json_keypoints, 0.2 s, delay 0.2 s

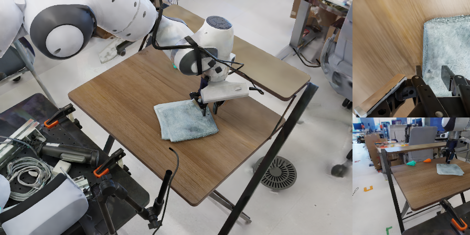R 682 -168 30, -1 1 -100, -88 48 1, 35. Camera 39 -724 930, 45 50 -74, 74 -67 -1
{"arm": {"points": [683.1, -169.2, 150.1, 706.7, -180.8, 29.8, 658.2, -154.5, 30.4]}}

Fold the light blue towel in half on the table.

{"arm": {"points": [688.2, -171.5, 135.3, 712.4, -184.0, 15.2, 663.4, -157.7, 15.5]}}
